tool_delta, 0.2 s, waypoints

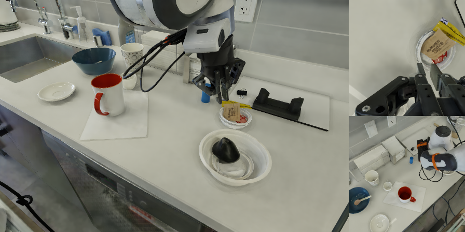R 123 294 439, 25 97 7, 89 -26 37, 16. Camera 396, 0 63 78, 100 0 0

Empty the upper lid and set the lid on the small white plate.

R499496499500501497501
